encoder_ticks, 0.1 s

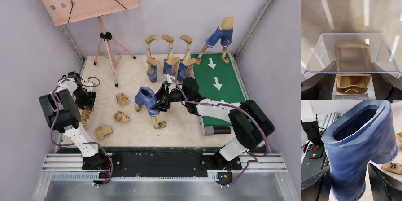R joints 34 93 46 43 -60 13, 246 36 198, -6 100 -2, 96 5 -29, 59. L joints 21 109 76 -53 3 27, 307 430 36, 8 -2 -100, -12 -99 1, 55. Camera -117 19 860, 50 3 -87, 0 -100 -4
2433,3112,2572,2539,1367,2193,59,2282,3286,2913,1446,2081,2353,55

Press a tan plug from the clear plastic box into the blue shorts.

2431,3112,2570,2536,1372,2189,18,2283,3283,2918,1435,2080,2355,14
